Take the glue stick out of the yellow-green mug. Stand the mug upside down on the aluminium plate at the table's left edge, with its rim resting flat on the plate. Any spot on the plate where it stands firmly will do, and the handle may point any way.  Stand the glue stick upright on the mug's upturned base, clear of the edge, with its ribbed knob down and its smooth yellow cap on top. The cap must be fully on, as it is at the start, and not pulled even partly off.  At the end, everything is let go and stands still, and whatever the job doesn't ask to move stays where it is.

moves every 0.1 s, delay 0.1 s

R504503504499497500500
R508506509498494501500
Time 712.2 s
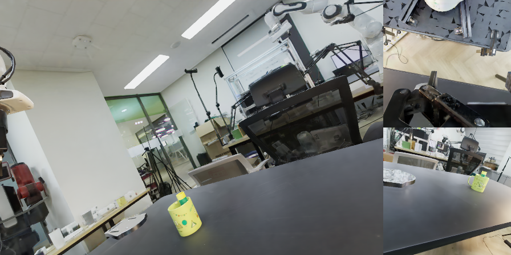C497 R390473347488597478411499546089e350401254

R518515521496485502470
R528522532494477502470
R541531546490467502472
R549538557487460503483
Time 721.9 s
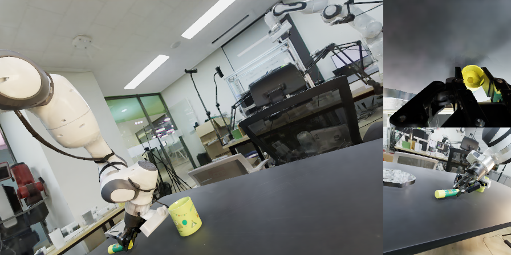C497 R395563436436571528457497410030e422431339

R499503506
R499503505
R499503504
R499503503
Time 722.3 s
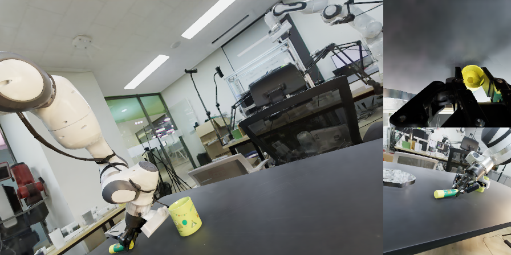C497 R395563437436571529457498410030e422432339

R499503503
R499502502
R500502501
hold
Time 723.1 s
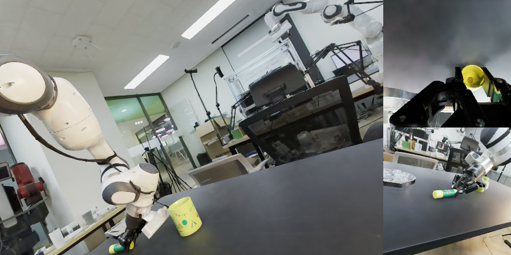C497 R395564438436571530457500410030e422432340

hold
R500499499500500500523
R500499499500500500523
R501496499500500500523
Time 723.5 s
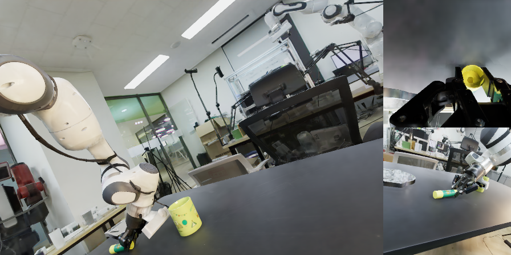C497 R395564438436571530457500410037e422432340

R503492498500500500515
R507481496499501499505
R511471494499502498500
R518455492496506493492
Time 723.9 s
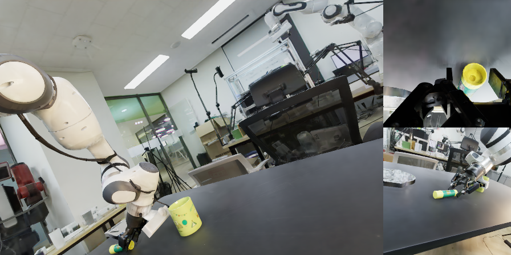C497 R396562439437571531457501410052e421430339

R522443488492509488492
R527435485485515481494
R530432483480520474500
R537439482475523469500
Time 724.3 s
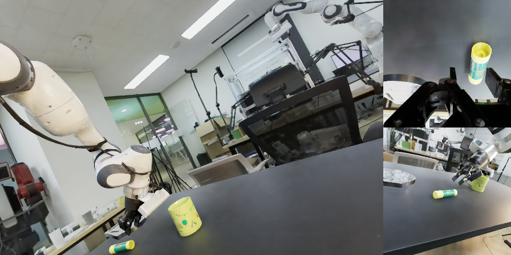C497 R404549441447578532448501414044e414420336

R541446482473525468500
R551462481471527469500
R561478479470528471500
R571494479467529475500
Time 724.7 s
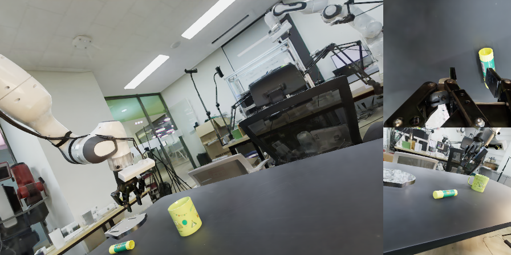C497 R419531439486598515428501430044e396408334

R579503482466530476500
R582512487465529478500
R581520493464528480500
R571528497466525483500
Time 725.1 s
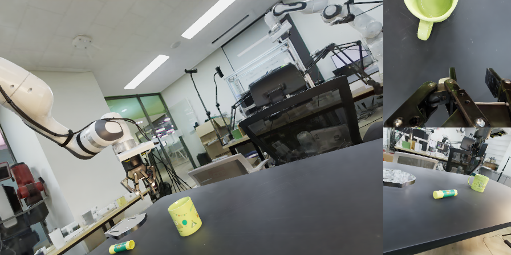C497 R439529432507598484412498452044e393415342

R564533501469522485500
R549533503476517488500
R538529503482513490500
R526520502488509492500
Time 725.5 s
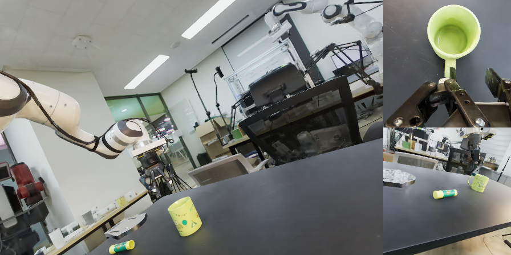C497 R453536432511591459405496468044e397433355

R518511500492506494500
R514505497495505495500
R511502495496504495500
R510502492496504496500
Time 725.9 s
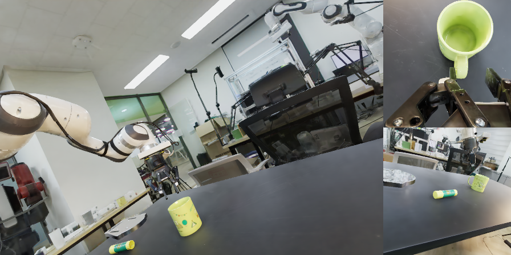C497 R455538435512589456405497470044e399442360

R509504490495504496500
R508506491496503497500
R506507494498502498500
R504505497
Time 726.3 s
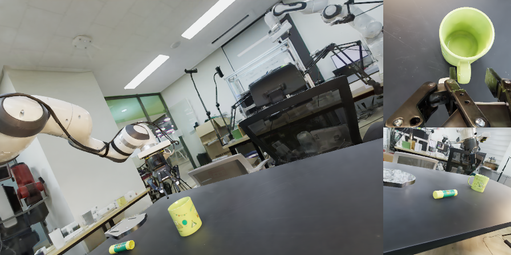C497 R457538433513587453404499472044e399444360

R502501499
R500498500
R499497501
R497498501
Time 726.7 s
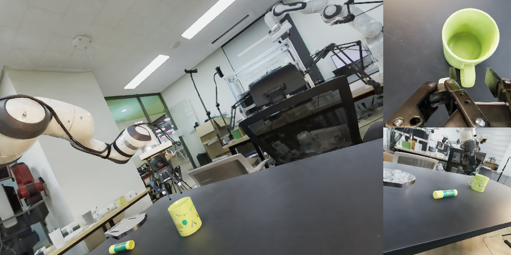C497 R458539432514587452404500473044e400445361

R497499500
R497499499
R498499499
R498499499
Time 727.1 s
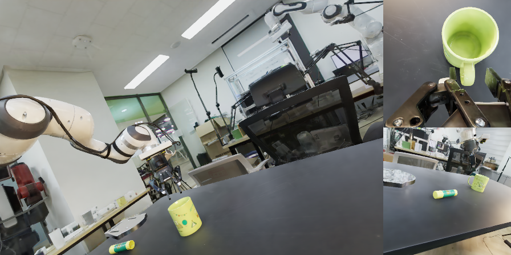C497 R458539433514587452404500473044e400445360

R499499498
R499499498
R499498498
R499498498
R499499498
R499499498
R499500498
hold
